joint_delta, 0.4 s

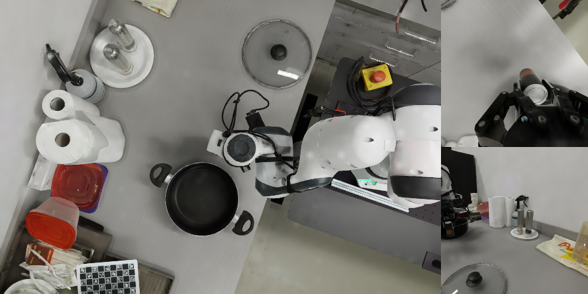R joints 6 8 10 -148 -5 156 -23, 424 128 133, -1 -1 -100, -71 71 0, 42. Camera 461 186 1487, 1 -4 -100, -94 -34 0

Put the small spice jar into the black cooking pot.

R500499500502501498500460
